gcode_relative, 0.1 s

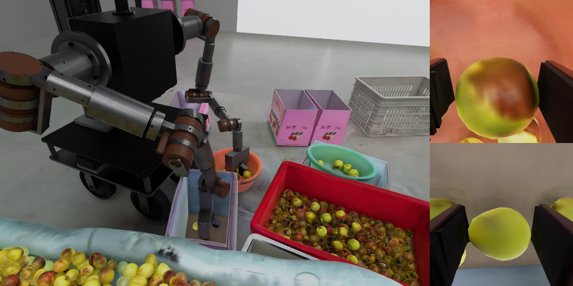R 427 -134 58, 0 0 -100, 35 -94 0, 43. L 414 240 58, 10 -14 -98, -27 -96 11, 51. Base. Camera 742 -724 952, -35 75 -56, 90 43 0

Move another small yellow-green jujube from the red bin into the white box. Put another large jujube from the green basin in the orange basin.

T1 G91 G1 X0.2 Y0.3 Z-1.1 A0.0 B0.0 C0.0 S36.7
T2 G91 G1 X0.2 Y-0.3 Z-0.8 A0.0 B0.0 C0.0 S44.7
